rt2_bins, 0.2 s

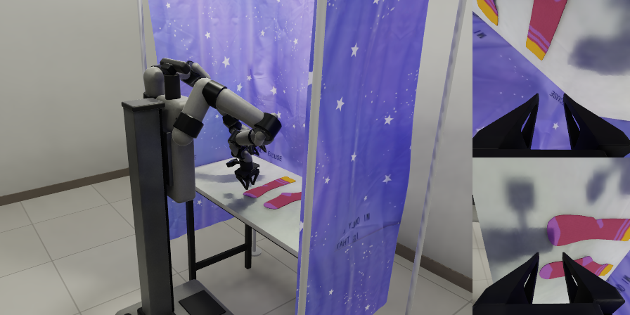R 306 -73 69, 21 6 -98, 95 20 22, 41. L 507 94 137, 59 -14 -79, -48 73 -49, 41. Camera -733 -1428 823, 55 76 -34, 81 -58 0

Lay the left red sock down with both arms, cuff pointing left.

0 129 132 125 129 126 129 137 141 120 115 134 128 114 137
